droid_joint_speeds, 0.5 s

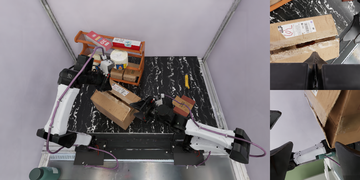R joints 63 56 35 6 9 94, 155 24 245, 57 78 -26, -17 -20 -97, 89. L joints -18 80 104 -78 29 14, 243 153 332, 36 -62 -70, -71 -67 22, 0. Camera -159 2 975, 51 3 -86, 1 -100 -2

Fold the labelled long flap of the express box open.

[-0.06, 0.00, 0.00, 0.00, -0.06, -0.03, 0.00, 0.00, 0.00, 0.00, 0.00, 0.00, 0.00, 1.00]
